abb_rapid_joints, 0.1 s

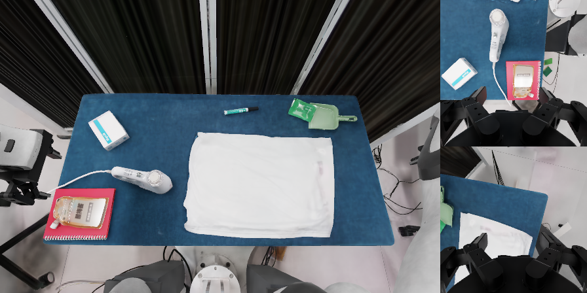R joints -91 -34 51 -139 28 114 -26, 350 -495 305, 0 0 -100, -97 -24 0, 85. L joints 8 -40 14 -151 9 112 59, 312 390 323, 0 0 -100, -100 -3 0, 85. Camera 189 -5 858, 38 1 -93, 5 -100 1
T_ROB_R: MoveAbsJ [-91.1,-33.8,50.6,-139.3,27.8,113.5,-26.1], vmax, fine, tool0;
T_ROB_R: g_MoveTo 84.8;
T_ROB_L: MoveAbsJ [8.2,-39.6,14.3,-151.3,9.4,112.1,59.0], vmax, fine, tool0;
T_ROB_L: g_MoveTo 84.9;

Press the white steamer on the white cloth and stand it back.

T_ROB_R: g_MoveTo 85.0;
T_ROB_L: MoveAbsJ [8.2,-39.1,14.5,-151.1,9.9,112.4,59.2], vmax, fine, tool0;
T_ROB_L: g_MoveTo 85.0;
